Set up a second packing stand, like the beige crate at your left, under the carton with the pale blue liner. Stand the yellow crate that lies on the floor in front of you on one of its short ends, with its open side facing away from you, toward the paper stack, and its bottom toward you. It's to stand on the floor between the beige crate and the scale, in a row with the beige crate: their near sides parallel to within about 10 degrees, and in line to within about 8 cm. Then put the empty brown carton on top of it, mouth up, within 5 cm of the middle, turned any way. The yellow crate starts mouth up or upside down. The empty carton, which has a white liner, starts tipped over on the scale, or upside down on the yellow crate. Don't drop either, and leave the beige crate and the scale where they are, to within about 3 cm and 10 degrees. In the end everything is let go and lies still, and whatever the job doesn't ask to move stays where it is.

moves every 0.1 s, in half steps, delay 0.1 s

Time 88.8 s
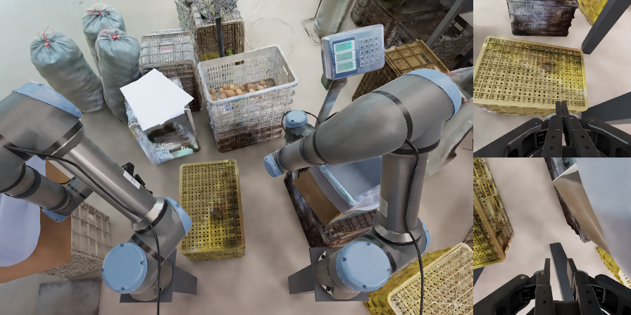C562 R555768373512596475598485489024 L400780358564577492512480403002

R487520502502510501500 L500520506
R487520502502510501494 L500518508
R486522504499510502494 L500520508
R482530505501512502494 L501524511500502500499
R482530505501512502500 L501526511
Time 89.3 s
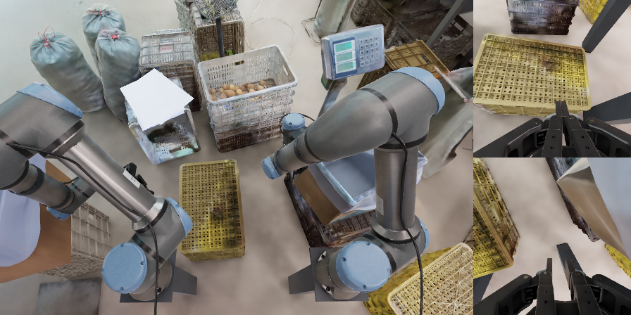C562 R552773374509597476597486481019 L400785359564576492511480403002

R482530503501512502500 L499524510
R482530503499512502500 L500526508498500501499
R482528505499514502500 L499524510
R488520505499510502500 L500518508
R487522502501510502494 L500518506
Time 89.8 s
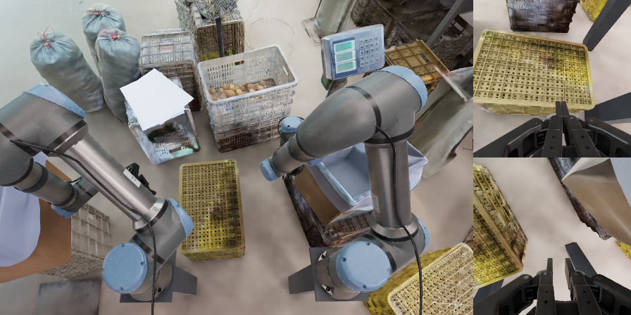C562 R548779375505597476595488472018 L400790361563577490511479403002

R486524504501510504494 L502518507
R482530503501514504495 L502524509
R484528504499512504500 L499524510500502500499
R484528506499512502500 L499524510
R484530506499512502500 L501524511
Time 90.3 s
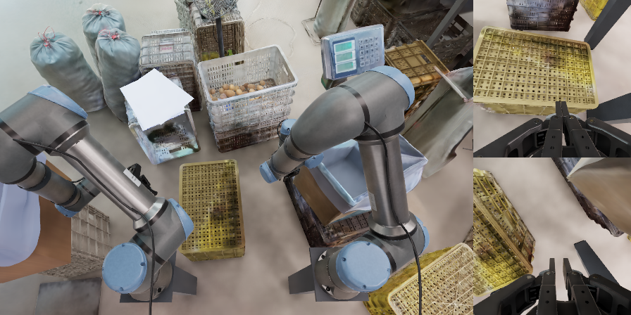C562 R544785376500597476592491463013 L400795363563577490510479403002

R482530505499514504500 L502522509
R482530505499514504495 L502522509498500499499
R482528505501514504495 L499522510
R482530505501512504495 L501524511
R482528503501512504500 L502524509
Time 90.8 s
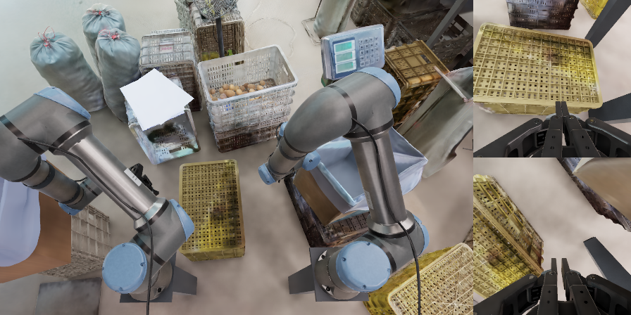C562 R540791378495597476588493454008 L401800365563576489510478403002

R482530503499512504500 L502522509
R484528506499514504500 L500522508500502500499
R484526506499512504500 L500520508
R486526506498512506495 L500520508
R484526504498512506495 L500520508
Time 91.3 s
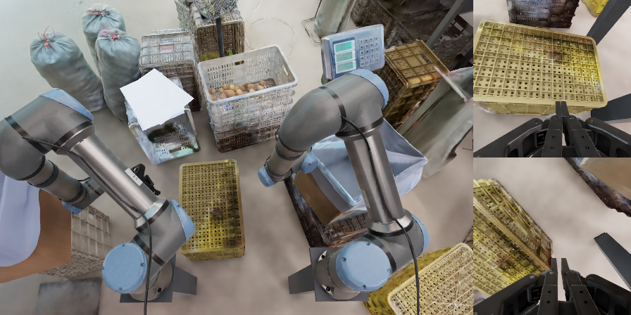C562 R537797379490597477584496446008 L401804367563576488509478403002

R482530505498514506495 L501522511
R482528505499514504500 L502522509
R482530505499514504500 L502522509498500501499
R482528505498514506500 L500522508
R487522502499510504498 L500516508
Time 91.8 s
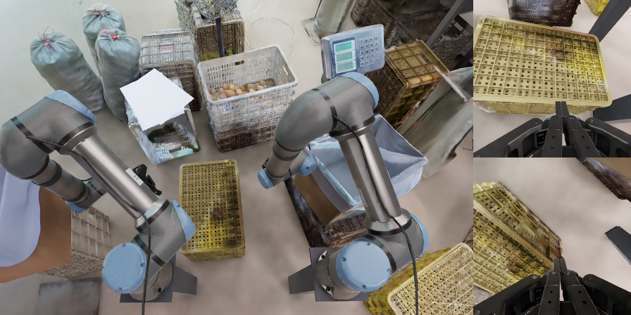C562 R532803380483596477578499437003 L401809369563577488509477403002

R488522505501512504490 L500516506
R486522504501512504498 L502518509
R482528505498516506498 L502522509
R482528505498514506500 L502522509
R484530506498514506500 L500522508
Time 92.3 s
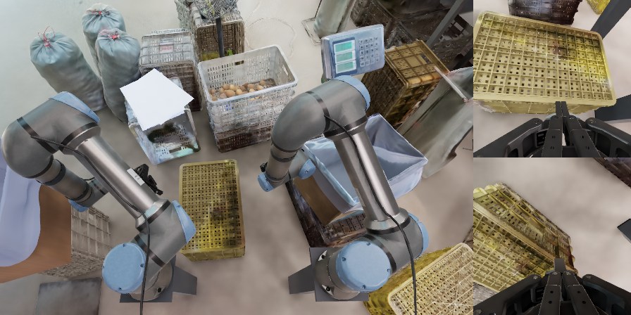C562 R529808381477595479571502430000 L401813371563577487509477403002

R484528506500514506500 L501522511
R482528505498514508500 L501522511
R482526505498516508500 L502522509
R482528505498514508500 L500522508500502500499
R482528505500516506500 L502522509
